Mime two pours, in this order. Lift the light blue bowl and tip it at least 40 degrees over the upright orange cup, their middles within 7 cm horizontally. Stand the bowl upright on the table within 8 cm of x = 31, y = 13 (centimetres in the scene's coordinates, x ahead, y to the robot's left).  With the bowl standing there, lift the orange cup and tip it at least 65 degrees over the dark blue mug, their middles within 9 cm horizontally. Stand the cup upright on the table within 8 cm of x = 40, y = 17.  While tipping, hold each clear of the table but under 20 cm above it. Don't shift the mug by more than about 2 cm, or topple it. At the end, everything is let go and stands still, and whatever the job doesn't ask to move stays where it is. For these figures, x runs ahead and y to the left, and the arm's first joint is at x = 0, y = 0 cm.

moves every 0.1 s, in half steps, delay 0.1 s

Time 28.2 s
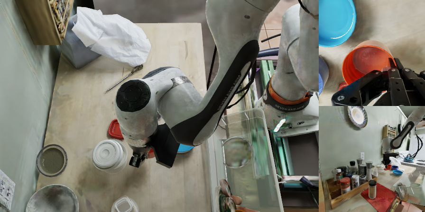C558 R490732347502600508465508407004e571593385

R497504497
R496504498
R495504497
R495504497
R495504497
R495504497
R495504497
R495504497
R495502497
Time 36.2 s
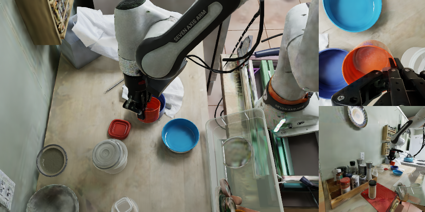C558 R488722371503596473449479417004e582589392

R499500423538500504497
R495498437529498506497
R490500429527498506497
R484504425528498504497
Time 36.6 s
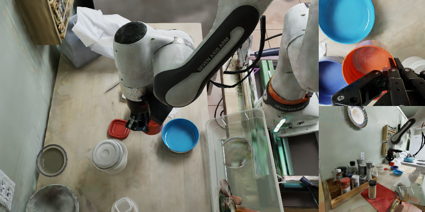C558 R490723361505599489448493415004e582589389

R484508415530496503497
R485526408525496501497
R487542407520496501497
R486540430514498501497
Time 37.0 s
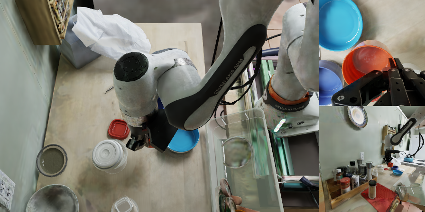C558 R491725351505600502449504414004e578590386

R482558449508498500497
R478564463505496503497
R478568469501496504497
R479554470500496506497
